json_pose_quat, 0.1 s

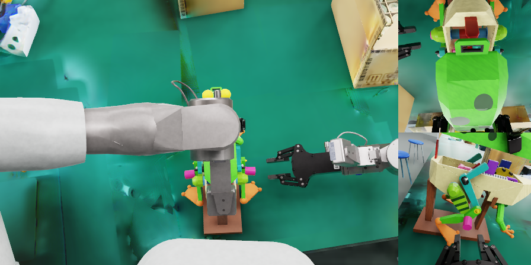R 409 -126 95, 6 97 -25, 97 0 23, 27. L 444 -13 235, 50 0 -86, 1 100 0, 60. Camera 7 -6 1010, 48 3 -88, -4 -100 -6
{"right": {"position": [0.409, -0.126, 0.095], "rotation": [0.364, -0.504, -0.608, -0.494], "gripper": 0.027}, "left": {"position": [0.444, -0.013, 0.235], "rotation": [0.261, 0.004, 0.965, -0.001], "gripper": 0.060}}

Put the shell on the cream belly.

{"left": {"position": [0.445, -0.012, 0.237], "rotation": [0.262, 0.004, 0.965, -0.001], "gripper": 0.047}}
